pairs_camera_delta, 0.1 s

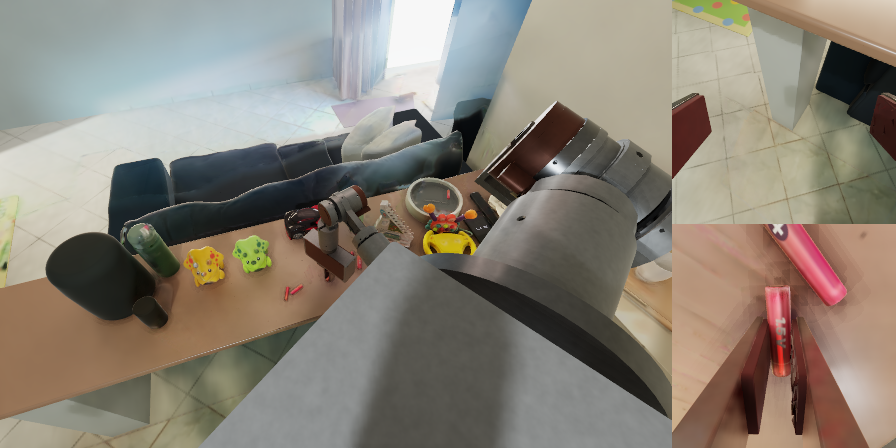R -19 159 985, 0 62 78, 77 50 -40, 9. L -694 519 614, -56 4 83, 65 -59 47, 84. Base. Head -49 52. Camera 882, 0 -62 -78

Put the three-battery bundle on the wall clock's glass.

R: position x=+2 y=-5 z=-6 rotation rx=+0.1 ry=+0.1 rz=+0.1 grip=-9 | L: position x=+0 y=+0 z=+0 | base forward=+0 left=+0 turn_left=+0.0 | head pan=+0.1 tilt=+0.0
